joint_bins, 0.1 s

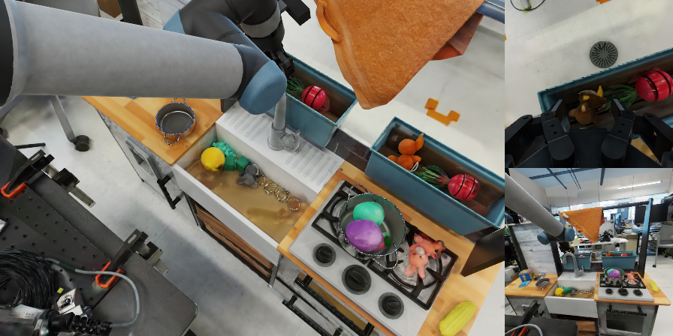R joints -194 -36 75 -147 -88 4, 835 -60 169, 32 -4 -95, -29 -96 -6, 66. Camera 358 -390 772, 35 29 -89, 64 -77 0

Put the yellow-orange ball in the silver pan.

128 128 128 128 128 128 201
